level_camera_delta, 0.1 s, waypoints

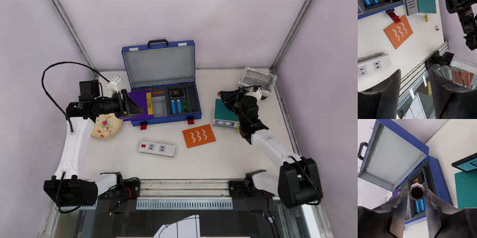R 191 742 557, -15 19 97, 59 81 -7, 23. L -181 670 426, 76 48 43, 61 -76 -24, 40. Camera 962, -2 86 50, 100 3 0

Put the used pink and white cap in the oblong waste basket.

R532508531504494484477 L472510491503497521499
